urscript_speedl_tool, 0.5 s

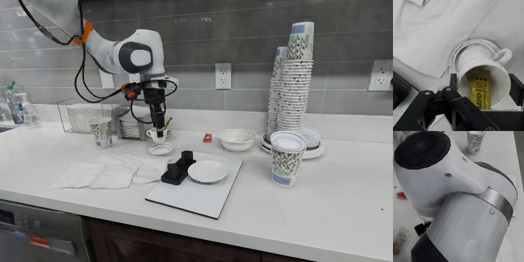R -153 269 739, 0 100 2, -36 -2 93, 65. Camera 356, -1 34 94, 100 3 0

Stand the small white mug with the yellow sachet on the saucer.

speedl(in_tool([-0.088, -0.206, -0.033, -0.01, 0.00, 0.07]), a=5)
rq_move(183)
